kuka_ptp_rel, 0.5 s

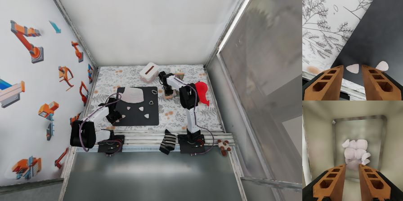R joints 25 125 97 -58 19 109, 418 -175 40, 19 -28 -94, -98 -10 -17, 26. L joints -8 70 31 -50 -2 -43, 156 283 14, 0 0 -100, 58 -81 0, 38. Camera -177 -15 954, 48 1 -88, -1 -100 -2

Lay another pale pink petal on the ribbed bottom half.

R: PTP_REL {A1 0.02, A2 0.48, A3 0.28, A4 -0.24, A5 -0.02, A6 -0.16}
R: GRIP(40.6)
L: PTP_REL {A1 -0.03, A2 0.04, A3 0.01, A4 -0.04, A5 -0.28, A6 -0.08}
L: GRIP(30.5)
